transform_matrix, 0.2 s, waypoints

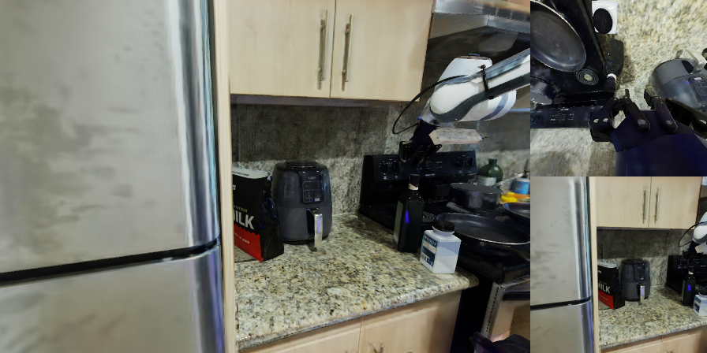R 486 -151 306, 45 -12 -88, 26 96 0, 38. Camera -61 614 439, 91 -36 -22, -37 -93 0
matrix: -0.852 0.262 0.454 0.486 0.232 0.965 -0.123 -0.151 -0.470 0.001 -0.883 0.306; gripper: 0.038

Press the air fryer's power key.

matrix: -0.859 0.185 0.477 0.521 0.163 0.983 -0.088 -0.070 -0.485 0.002 -0.875 0.289; gripper: 0.000
